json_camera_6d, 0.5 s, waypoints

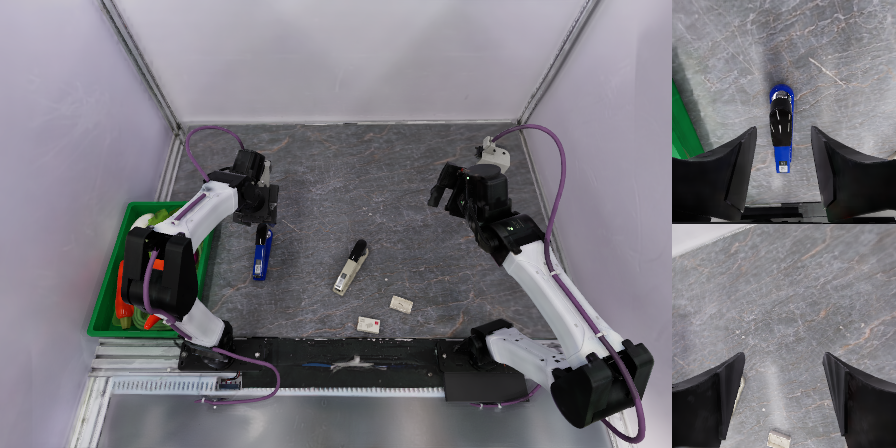R 265 -69 854, 3 -50 86, 97 23 10, 81. L -197 -11 995, 5 11 99, 100 5 -6, 55. Camera 954, -2 -48 -87
{"right": {"position": [0.265, -0.069, 0.854], "rotation": [0.249, -0.832, -0.496, 0.968, 0.231, 0.098], "gripper": 0.081}, "left": {"position": [-0.197, -0.011, 0.995], "rotation": [0.054, -0.992, 0.111, 0.997, 0.048, -0.055], "gripper": 0.055}}

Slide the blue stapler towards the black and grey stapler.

{"right": {"position": [0.265, -0.069, 0.854], "rotation": [0.249, -0.832, -0.496, 0.968, 0.231, 0.098], "gripper": 0.081}, "left": {"position": [-0.198, 0.001, 1.019], "rotation": [0.045, -0.993, 0.110, 0.998, 0.040, -0.049], "gripper": 0.048}}
